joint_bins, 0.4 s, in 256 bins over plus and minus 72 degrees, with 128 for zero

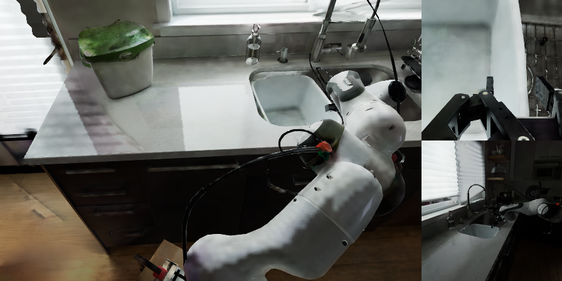R joints -23 63 27 -61 17 148 113, 891 -41 -32, 53 40 -75, 61 -79 0, 53. Camera -118 -4 705, 60 33 -73, 48 -88 0

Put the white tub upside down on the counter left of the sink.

132 137 127 142 126 124 129 154
